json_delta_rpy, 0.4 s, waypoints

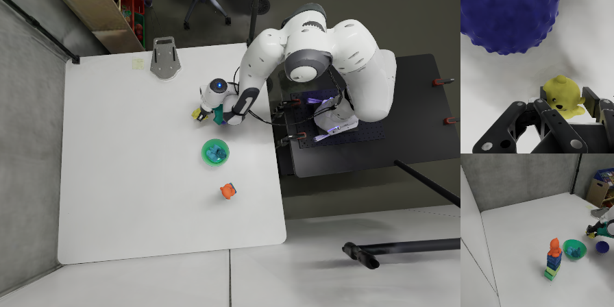R 650 -118 52, 32 1 -95, 58 79 20, 51. Camera 543 276 1131, -2 -15 -99, -99 12 0

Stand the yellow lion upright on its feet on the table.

{"arm": {"position": {"x": 2.1, "y": 0.2, "z": 23.0}, "rotation": {"roll": 19.1, "pitch": 6.6, "yaw": -8.1}, "grip": 0.12}}
